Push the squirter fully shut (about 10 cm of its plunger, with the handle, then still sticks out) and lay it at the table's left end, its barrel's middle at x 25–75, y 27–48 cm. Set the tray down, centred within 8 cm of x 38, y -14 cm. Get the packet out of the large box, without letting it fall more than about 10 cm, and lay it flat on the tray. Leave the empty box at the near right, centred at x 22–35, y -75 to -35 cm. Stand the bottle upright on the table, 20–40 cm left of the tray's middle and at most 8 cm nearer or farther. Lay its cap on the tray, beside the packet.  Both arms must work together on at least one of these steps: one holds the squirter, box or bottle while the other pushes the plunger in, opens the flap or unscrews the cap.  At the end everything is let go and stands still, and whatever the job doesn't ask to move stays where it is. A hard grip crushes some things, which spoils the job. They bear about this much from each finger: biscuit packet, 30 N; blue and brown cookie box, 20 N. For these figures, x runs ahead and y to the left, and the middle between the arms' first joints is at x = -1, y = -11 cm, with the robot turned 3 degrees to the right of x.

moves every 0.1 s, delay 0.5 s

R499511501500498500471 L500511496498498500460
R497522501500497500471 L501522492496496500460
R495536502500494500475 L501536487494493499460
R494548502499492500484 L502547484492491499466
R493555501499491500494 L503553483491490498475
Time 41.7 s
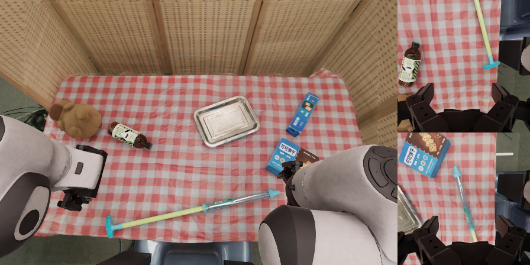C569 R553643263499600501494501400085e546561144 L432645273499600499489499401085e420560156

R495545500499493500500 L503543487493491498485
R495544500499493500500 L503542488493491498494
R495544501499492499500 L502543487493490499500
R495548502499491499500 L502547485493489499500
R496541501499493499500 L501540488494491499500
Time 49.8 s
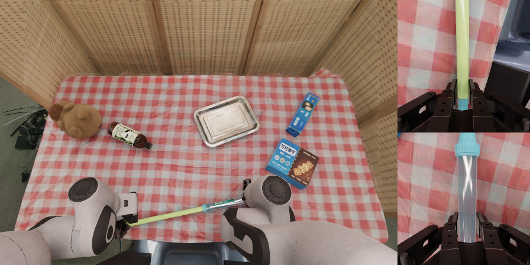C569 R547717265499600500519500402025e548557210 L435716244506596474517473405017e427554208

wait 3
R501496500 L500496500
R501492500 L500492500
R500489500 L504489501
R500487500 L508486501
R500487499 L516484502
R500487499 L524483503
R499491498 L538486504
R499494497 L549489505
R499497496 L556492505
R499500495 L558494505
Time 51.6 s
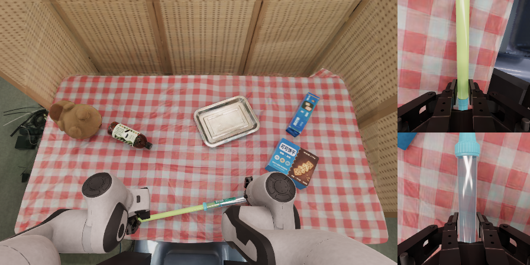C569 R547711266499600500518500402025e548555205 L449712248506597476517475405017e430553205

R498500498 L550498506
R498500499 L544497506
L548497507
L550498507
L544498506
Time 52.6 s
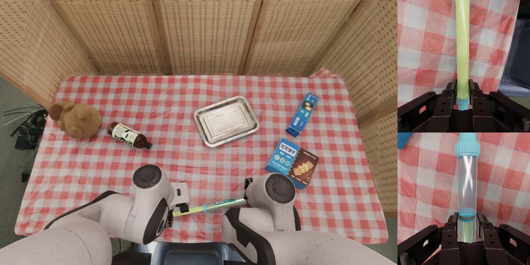C569 R547712265499600499518500402025e548555205 L478712253506597475517474405017e438556213

L528498506
L524498505
L520498504499500503490
L515498502499500503490
L513498501499500503490
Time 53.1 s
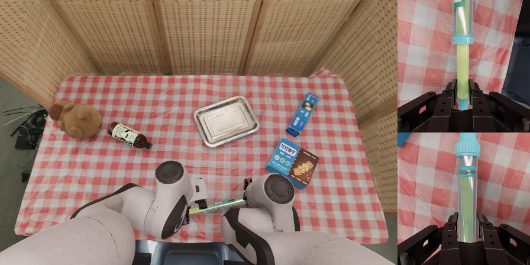C569 R547712265499600499519499402025e548555204 L491712255508596475517474405017e442558217

L512498501
L513498501
L513498501
L511498501
L509498500
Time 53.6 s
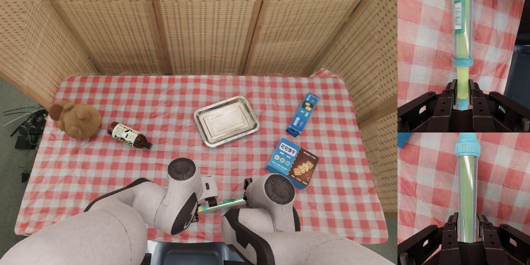C569 R547712265499600500519500402025e548555204 L497712256508596474517473405017e445560219

L508498500
L507498500
L507497500
L507497500
L507497500
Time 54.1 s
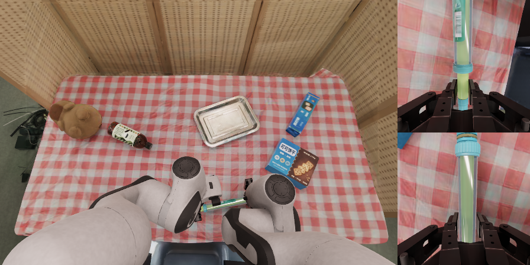C569 R547712265499600500518500402025e548555204 L499712257507596474517473405017e446561220

L507498500
L507498500
L506498501
L506498501
L506498501
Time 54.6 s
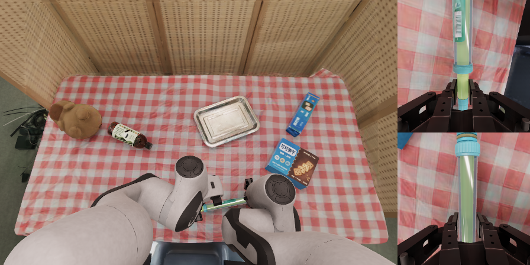C569 R547712265499600500519500402025e548555204 L499712257505596473517473405017e446561221

L506498501
L506498501
L506498501
L506498501
L506498501
L506498501
R498500500500501500523 L506498501
R498500500500501500523 L506498501
R498500500500501500523 L506498501
R499500500500501500515 L502499500
R502500500500502500506 L496500498
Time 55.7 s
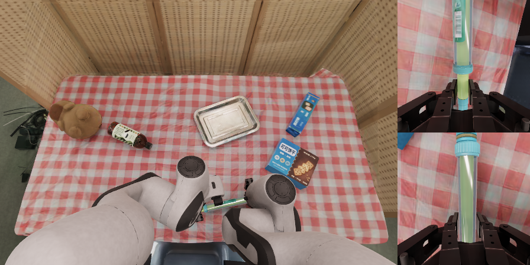C569 R548712265499600500519500402025e548555204 L500712256505596473518473405017e446561221

R503501501 L493501498
R503501501 L493500498
R503501501 L493500498
R503501501 L494500499
R503501501 L495499500
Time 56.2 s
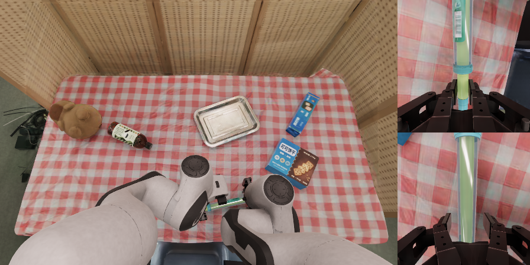C569 R546712265499600500520500402048e548555204 L503711257505596474518473405017e447561221

R503501501 L496498502
R502501501 L498497502
L499497502
L500497501
R500489501 L500498500
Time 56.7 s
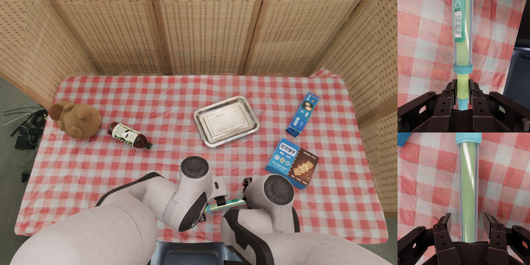C569 R547712265499600500518500402048e548555204 L501712256505596473518472406017e447561221

R500477501
R498463503 L493497498
R497451503 L486495497
R496443504 L480493496
R496454503 L483493496
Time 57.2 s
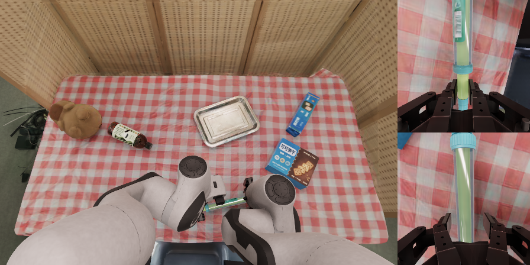C569 R547712265499600500518500402048e548555202 L501711257505596474518473405017e446561221

R494455505 L475489496
R491457507 L467486495
R489455510 L459483495499499500490
R490464509 L466485495
R488467511498502499500 L465483497498498500490
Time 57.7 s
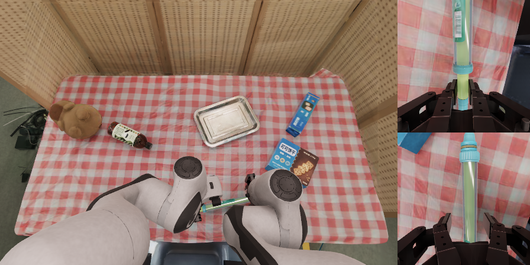C569 R547697267499600501518502402048e548552189 L496710256505596474518474405017e443559217

R486470512498504499500 L464482499
R484469515498505499500 L459481501498497500490
R486476512498504499500 L468484501
R485481513497506500500 L467484503498497500490
R484486514497509500500 L465483505498498500490
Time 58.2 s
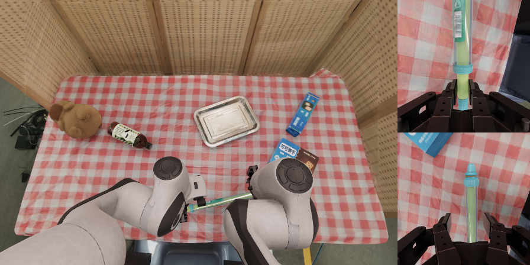C569 R545685271499600502517502402048e548552178 L485707256506597475519475405017e438556211

R482488517497511500500 L460482508498497501490
R483492515497509500500 L467485506
R482497517496511500500 L464485507498498502490
R481501519496513501500 L461485507498498502490
R479502523496516501500 L455484508498498502490
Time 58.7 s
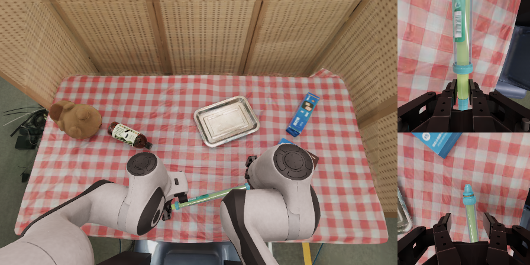C569 R542677277500600503508503400048e548552177 L471701259508597475523474406017e432553204

R483503519496512501500 L463487506
R482503520496513501500 L461489504498498502490
R482503522496514501500 L459490502498497502490
R480503525496516501500 L453490502498497502490
R483502520496512501500 L462492501498498502490
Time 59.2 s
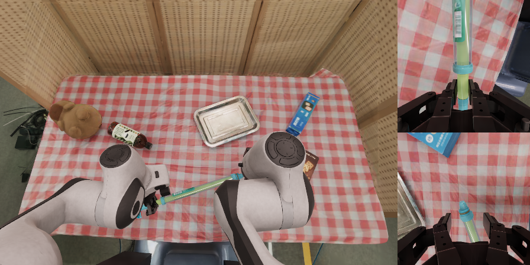C569 R538675283500600504494504400048e547552180 L459697263510596476527474407017e429552199

R483503520496513500500 L460494498498497502490
R483503521496514500500 L458495496498497502490
R482503524496516500500 L452496494497496502490
R486502519496512500500 L461497495497497502490
R486503520496512500500 L460497494497496502490
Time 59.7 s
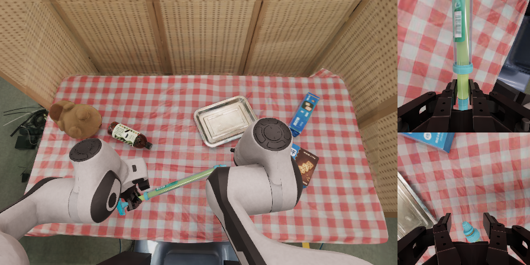C569 R532676291500600504476503403048e546552189 L444694266512597477533474409017e425552195

R486503521496514500500 L458498493497496502490
R484503524496516499500 L452499492497496502490
R486503520496512499500 L460499493498497502490
R485503521497512499500 L458498493498496502490
R484503522497513499500 L457498493497496502490
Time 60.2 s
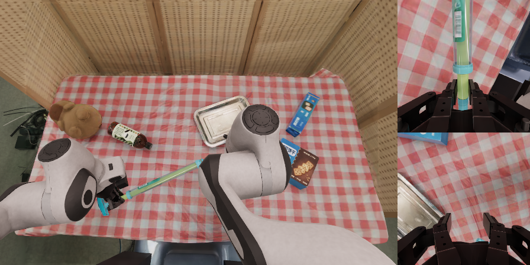C569 R528676297499600503461503408048e545553195 L432694265513597478538474411017e423552193

R483503524497515499500 L451499493497495502490
R485503520496512499500 L460499493497497502490
R484503521496512498500 L458499494497496502490
R483503522496513498500 L456499495497496502490
R481503524497515498500 L450500495497495502490
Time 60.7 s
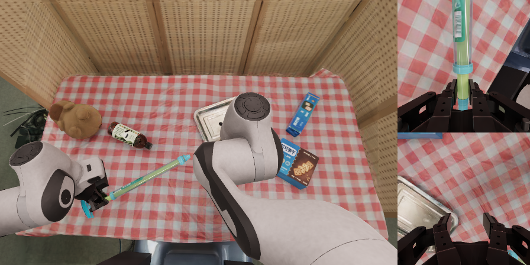C569 R524677304498600503445502417048e544555202 L418694264515597479544474414017e421552192

R483503520497511499500 L457500497497497501490
R483504520497512499500 L455501497496496501490
R484504522497513499500 L452502497495496502490
R482503524497515498500 L447503496495495502490
R485503520497512498500 L455503497495497502490
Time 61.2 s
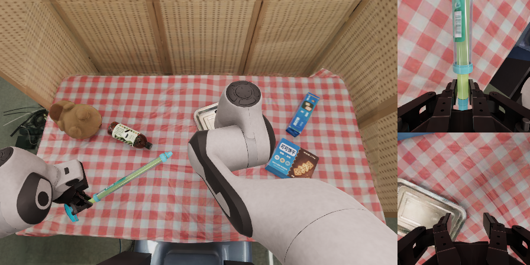C569 R520677312499600503430501428048e544557209 L404694262516597481551475417017e419552192

R484504520496512498500 L453504496495497501490
R485506521496512498500 L451504495494496501490
R484507524497514498500 L446504495494495501490
R487506520497510498500 L455504495494497501490
R487510520497509498500 L453506495494497501490
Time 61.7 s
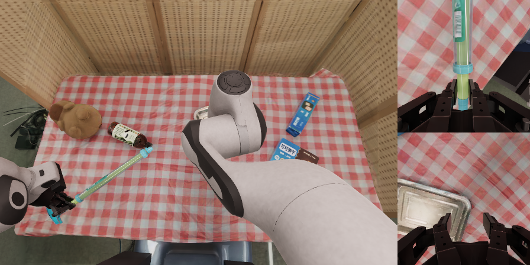C569 R515678319498600503419500441048e543560215 L389694261518597483557476421017e417552193

R486514520497509498500 L452508494494497501490
R486516521497510498500 L451510494494496501490
R485524522497508498500 L450518495494496501490
R485531523497507497500 L452527496494497500490
R487529520498504497500 L461528499495498500490
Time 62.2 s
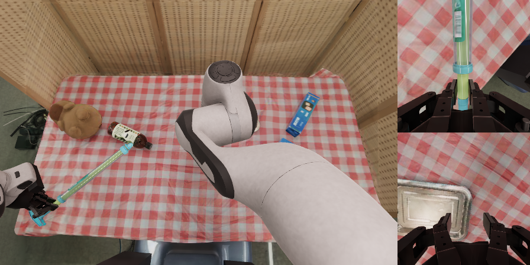C569 R511679325498600503411499454048e541563222 L375694260519597485562476425017e414553199

R487533519498503498500 L468533502496499500490
R488533518 L475534503496499500490
R489531518 L479533504497500500490
R490526516 L482528503497500500490
R490522515 L485525504
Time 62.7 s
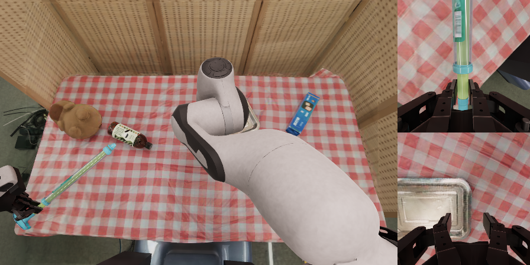C569 R508686331498600501407499464048e539568229 L360698257519597484566475429017e409555207

R491518513 L487523504
R491515512 L489520505
R492513511 L491519505
R493511510 L492518505
R494509509 L493514505
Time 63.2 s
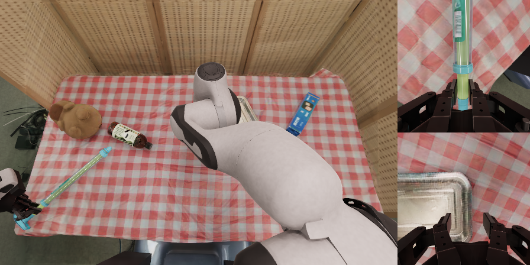C569 R506697335498600499406498466048e537575237 L355708257519597482566474430017e405559218

R494506508 L493514505
R494504507 L494514505
R494503506 L494514505
R495503506 L494513505
R495503505 L494511505
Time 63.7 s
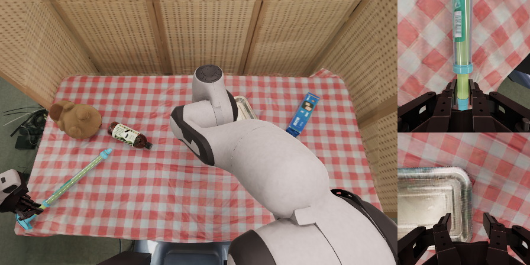C569 R505701336498600499406498466048e537577239 L354712257519596482566474430017e403561223

R495503505 L494509505
R497503503 L494507505
R499502502 L495507505
L495506504
R502499499 L497505502
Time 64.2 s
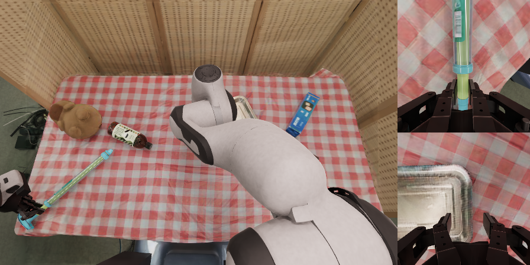C569 R504701337499600500406499465048e536578240 L354714257519596482566474430017e402563225

R502498499 L498503501
R501498498
R500498498
R500499497
R500499497 L502500499
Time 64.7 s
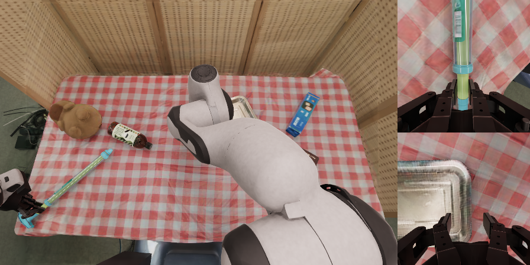C569 R503702339500600500406500465048e535579241 L352716258519596481566473430017e401564226

R500499497 L502500499
R500498498 L502500499
R500498498 L502500499
R500498498 L502500499
R500498499 L502500499
R500498499 L502500499
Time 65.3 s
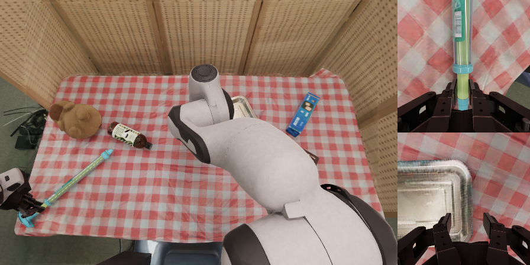C569 R504702338500600500406500465048e535579241 L352716258519596481566473430017e401564227

R499506499 L502500499500500500531
R498513498 L502500499500500500531
R497528498 L502500499500500500531
R495543497 L501499499500500500521
R496540499 L500498500500500500513
R495539501 L500487500
R496534504 L500476501
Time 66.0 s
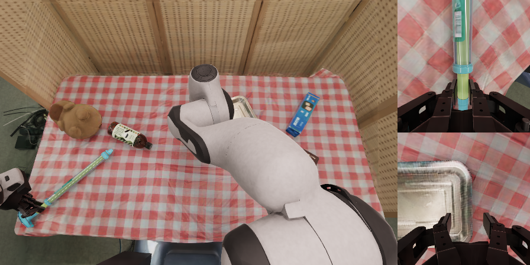C569 R504702338500600500406500465048e535581242 L352716258519596481566473430031e401564227

R497523506503500500500 L503461502
R498515507503500500500 L505449504
R498509508503500500500 L506444503
R498506508504500500500 L511445504
R499506508504500500500 L515451503
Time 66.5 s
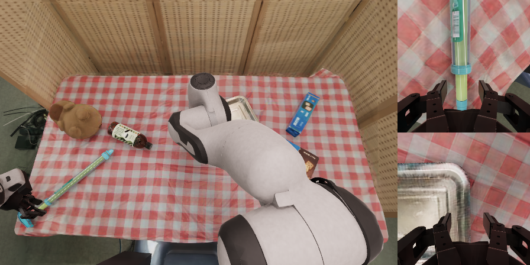C569 R503714336500600497406499465048e534584244 L353715258520596481566472430048e402563225

R499506508503500500500 L516459502499499503500
R500507505 L516467500499499503500
R500506504 L513474498498499503500
R500504503 L510479497498500503500
R500502502 L508483496498500503500
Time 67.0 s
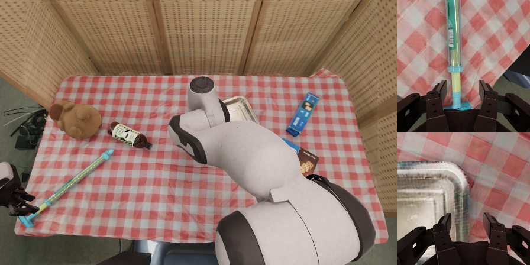C569 R502715336500600498407499464048e534585245 L355700261521596482565472429048e406558216

L507486497498500503500
L506487497498500503500
L506487497498500503500
L506487497498499503500
L505488497498499503500
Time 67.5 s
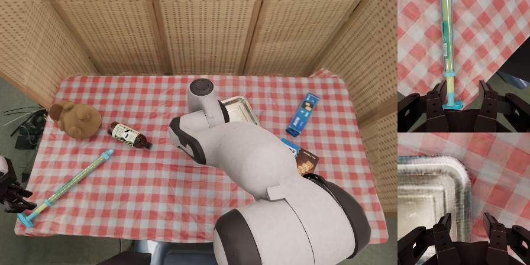C569 R502717337500600500407500464048e533586246 L360691263521596482565472429048e410555207

L504490497498500503500
L502493496498500503500
L502494496498500504500
L501496495498500504500
L501496495498500503500
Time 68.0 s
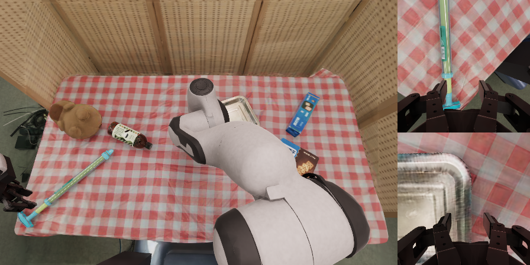C569 R502717338500600500407500464048e533586246 L362688264522596482565472430048e411554205

L501496497
L501497498
L500498498
hold
hold
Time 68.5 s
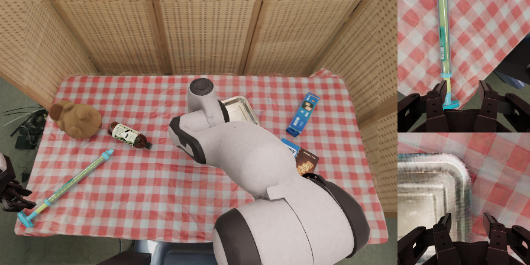C569 R502717338500600500407500464048e533586246 L362687263520596481565472430048e411554203

hold
hold
hold
hold
hold
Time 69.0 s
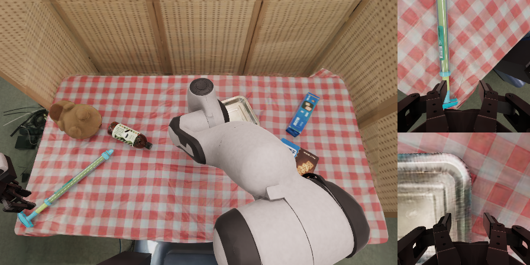C569 R502717338500600500407500464048e533586246 L363686263519596481566473430048e412553201

R500500499500500500460
R500499499500500500460
R500499499500500500460
R500499499500500500465
R500499499500500500475
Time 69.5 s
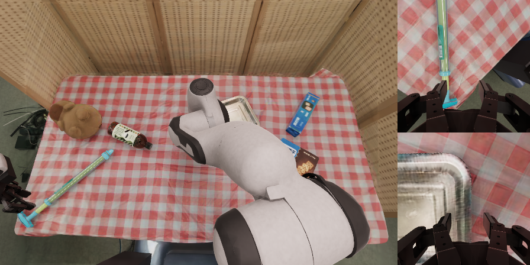C569 R502717338500600500407500464046e533586246 L363686263519596481566473430048e412553201

R499500499500500500482
R499500499500501500482
R499500499500501500482
hold
hold
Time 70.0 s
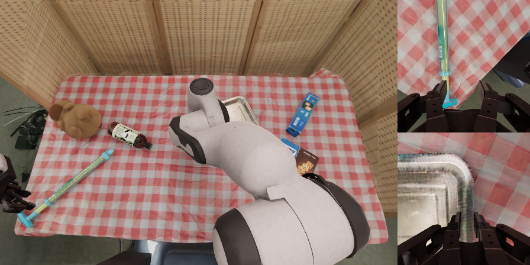C569 R502717338500600500407500464019e533586246 L363686263519596481566473430048e412553201

hold
hold
hold
hold
hold
hold
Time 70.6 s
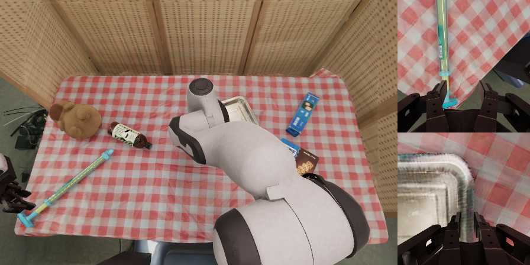C569 R502717338500600500406500465019e533586246 L363686263519596481566473430048e412553201

R501498499
R501497499
R500493496500498500490
R500490493
R499487484500494500490
R499486475500490500490
R498487464500485500490
R498488456500481501490
R498490450501478501490
R499492447501476502490
R500493457502479502490
R501493457502479502490
